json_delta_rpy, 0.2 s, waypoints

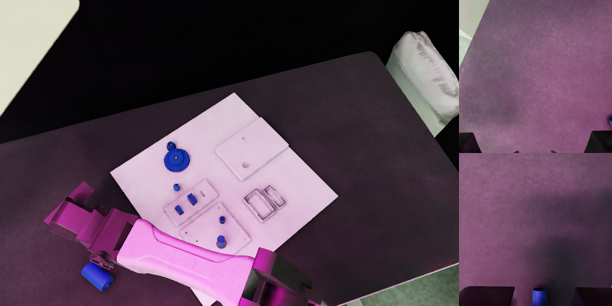R 380 178 17, 41 29 -86, 58 -82 0, 12. L 289 389 137, 40 14 -91, 33 -94 0, 32. Camera 144 8 757, 45 -15 -88, -31 -95 0

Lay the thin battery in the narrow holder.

{"right": {"position": {"x": -0.6, "y": -1.5, "z": 13.3}, "rotation": {"roll": 0.2, "pitch": -0.2, "yaw": 0.0}, "grip": 0.00}, "left": {"position": {"x": 0.0, "y": 0.2, "z": 0.3}, "grip": 0.43}}
